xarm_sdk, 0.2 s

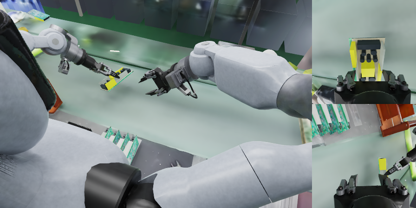R 428 -20 193, 8 72 -69, 28 65 71, 51. L 524 172 106, 39 -52 -76, 32 85 -41, 64. Camera -60 -243 755, 59 21 -78, 34 -94 0
right.set_servo_cartesian([427.9, -20.4, 193.4, 134.1, -8.8, 165.4])
right.set_gripper_position(481)
left.set_servo_cartesian([524.1, 171.8, 105.5, -151.5, 29.7, 174.4])
left.set_gripper_position(610)

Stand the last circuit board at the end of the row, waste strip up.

right.set_servo_cartesian([427.8, -17.9, 191.1, 134.2, -8.8, 165.5])
right.set_gripper_position(476)
left.set_servo_cartesian([480.6, 118.6, 120.4, -142.1, 26.9, 176.8])
left.set_gripper_position(218)
